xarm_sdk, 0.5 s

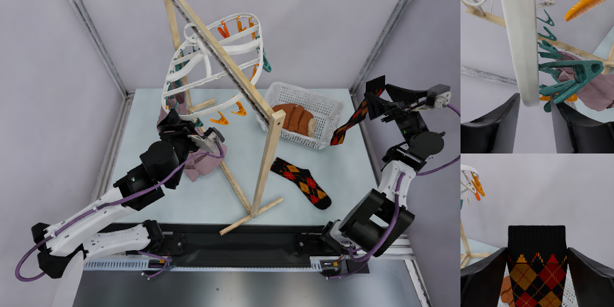R 343 -397 429, 84 40 37, 43 -90 -2, 72. L 257 173 422, 98 -18 1, -6 -38 -92, 37. Camera -185 19 967, 51 2 -86, 1 -100 -2
right.set_servo_cartesian([342.5, -397.2, 429.0, -2.6, -68.5, -151.8])
right.set_gripper_position(715)
left.set_servo_cartesian([256.8, 172.8, 422.0, -89.1, -22.7, -101.0])
left.set_gripper_position(367)

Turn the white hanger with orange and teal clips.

right.set_servo_cartesian([342.7, -397.3, 428.8, -2.7, -68.5, -151.7])
right.set_gripper_position(313)
left.set_servo_cartesian([256.8, 171.1, 425.6, -88.1, -24.0, -101.9])
left.set_gripper_position(268)
